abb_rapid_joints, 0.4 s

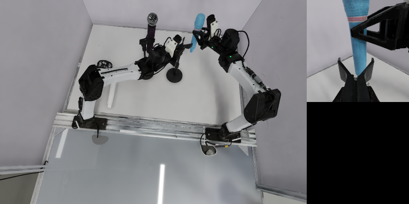R joints 20 92 75 11 -25 -1, 452 -161 345, 70 70 -11, -70 71 3, 34. L joints -56 114 91 17 -13 -2, 378 -87 295, 73 -67 -11, -68 -73 0, 28. Camera -195 9 986, 35 2 -94, 9 -100 1
T_ROB_R: MoveAbsJ [19.8,91.7,74.5,10.6,-24.9,-1.0], vmax, fine, tool0;
T_ROB_R: g_MoveTo 34.1;
T_ROB_L: MoveAbsJ [-55.8,114.4,90.8,17.5,-13.0,-1.9], vmax, fine, tool0;
T_ROB_L: g_MoveTo 28.2;

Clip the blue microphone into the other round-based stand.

T_ROB_R: MoveAbsJ [20.3,92.2,75.3,15.4,-26.4,-2.3], vmax, fine, tool0;
T_ROB_R: g_MoveTo 0.0;
T_ROB_L: MoveAbsJ [-55.8,114.4,90.9,17.4,-13.0,-1.9], vmax, fine, tool0;
T_ROB_L: g_MoveTo 0.0;
